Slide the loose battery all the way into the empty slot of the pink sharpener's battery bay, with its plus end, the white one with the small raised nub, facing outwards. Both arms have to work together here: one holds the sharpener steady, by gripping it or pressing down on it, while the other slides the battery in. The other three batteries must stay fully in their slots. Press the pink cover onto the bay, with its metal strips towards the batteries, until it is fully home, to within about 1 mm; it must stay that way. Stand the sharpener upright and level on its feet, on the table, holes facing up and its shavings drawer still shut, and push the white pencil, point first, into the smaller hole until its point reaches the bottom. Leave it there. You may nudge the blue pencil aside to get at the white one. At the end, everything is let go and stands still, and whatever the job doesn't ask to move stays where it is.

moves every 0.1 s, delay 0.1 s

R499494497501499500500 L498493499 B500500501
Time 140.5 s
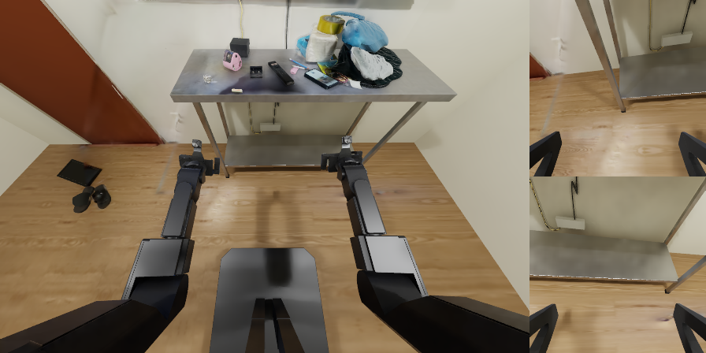C560 R576626352509550586599484499100e583606233 L434629346486554583598518504100e433606228

R497489494501498501500 L500486500502501499500
R496473488503496502500 L495469499504501498500
R496461483505494503500 L489457496505501498500
R498450479507494503500 L485445495508500499500
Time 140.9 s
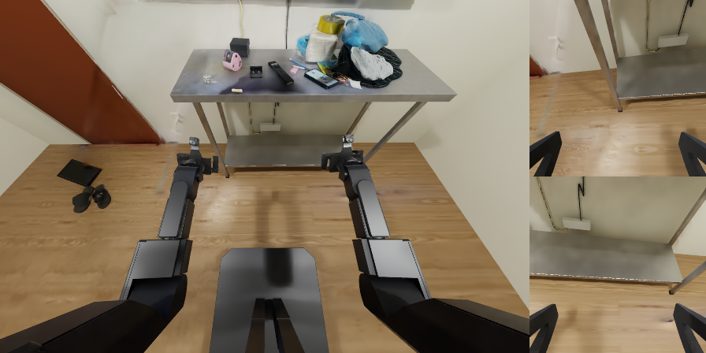C560 R573619348502549587599487505100e585605230 L433622345489553584599514504100e431605227

R498446479507494503500 L485441495508500498500
R496443478507493503500 L488440495507501497500
R496443478508493503500 L485439495508501499500
R497443477508494502500 L485437496509501499500
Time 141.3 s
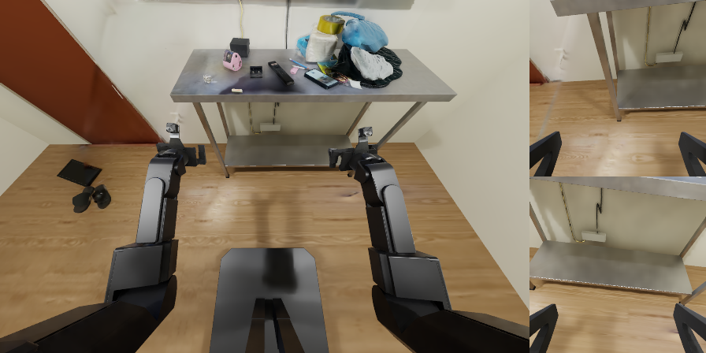C560 R572600340491543590599493513100e590604225 L427603342492548587599509504100e426603226

R495445476507494503500 L486438495508501498500
R495444477508493503500 L487435497509501498500
R496445476508493502500 L487433498509501499500
R496446476507493502500 L487434497509501499500
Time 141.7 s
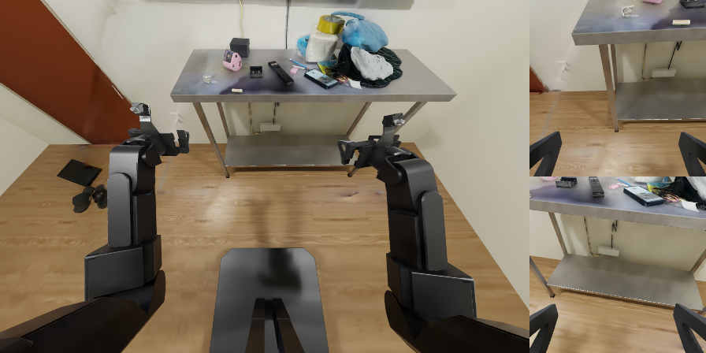C560 R569581332480536591597497522100e595601222 L422583339495543590600504504100e420601228

R495446476507493502500 L486435496509501498500
R496448478507494502500 L487440496508500499500
R496450480507495502500 L488444496508500500500
R497460486507496501500 L494457497507501499500
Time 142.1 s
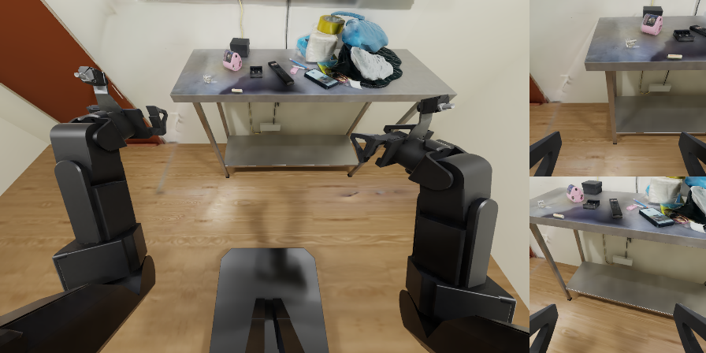C560 R567564323469532590595501532100e601599222 L417563338498536593600500502100e415598233

R498471490506498500500 L494469498505500500500
R500486494503499500500 L499483499
R499491498 L500489500
R501494499 L501492500
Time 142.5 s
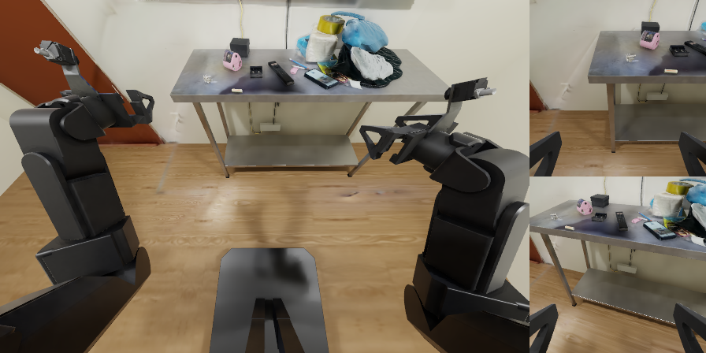C560 R567558321467528590594501534100e602598223 L415557337498533594600499503100e412596236

R501495499 L501493500
R501495499 L501493500
R500495499 L501493500
R499496499 L501493500
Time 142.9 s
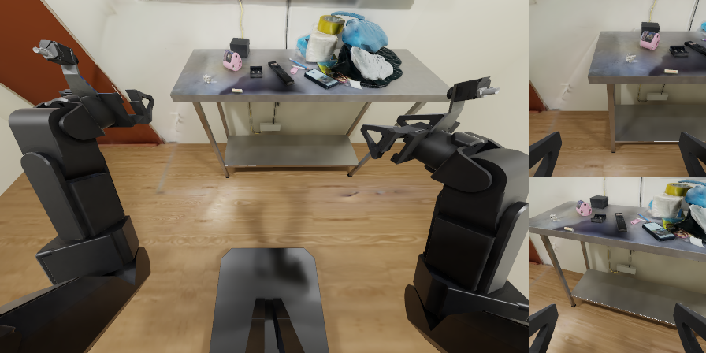C560 R567558321468527591594500533100e603598223 L415556337498533594600500502100e412596236

R499497500 L501495500
R500498500
hold
hold
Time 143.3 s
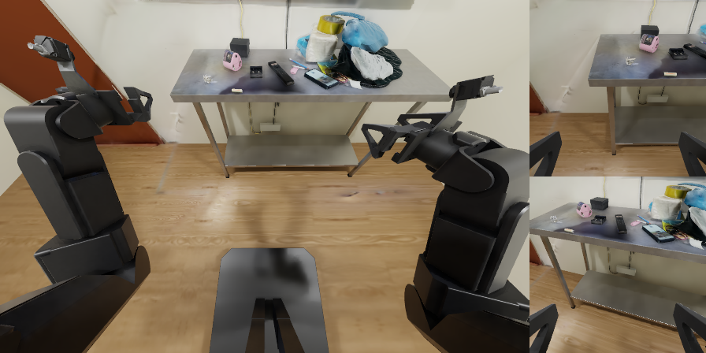C560 R567557320468527591594500533100e603598224 L415555337498532595600500502100e412596237

hold
B505499500
B510498500
B515497500
B518496501
B520495500
B520495500
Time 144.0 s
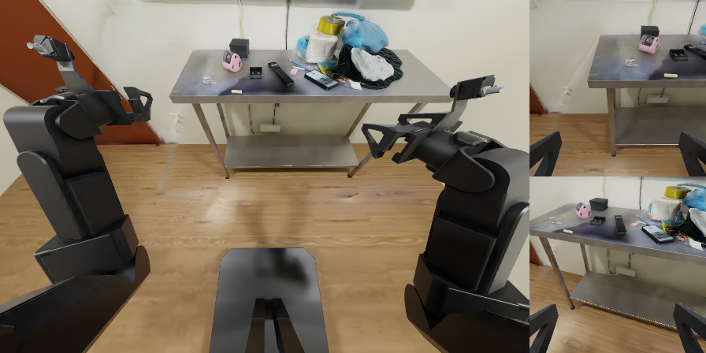C560 R568557325469526591595500532100e602598227 L417554345499532595600500501100e412595244

B520495500
B520495500
B520495500
B520495500
